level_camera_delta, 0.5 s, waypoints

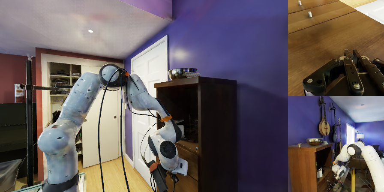R 157 482 697, 17 75 64, -42 -53 74, 12. Camera 511, 0 0 100, 100 1 0

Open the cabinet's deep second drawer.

R430502463500500500488
